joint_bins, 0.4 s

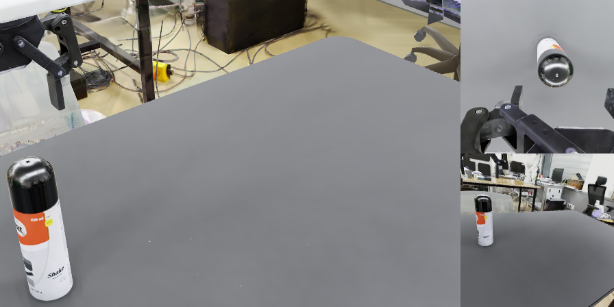R joints 28 15 -2 -109 1 123 23, 543 272 240, -2 -1 -100, -4 100 -1, 88. Camera -115 446 610, 70 -47 -54, -56 -83 0

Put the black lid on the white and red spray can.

128 128 128 128 128 128 128 254
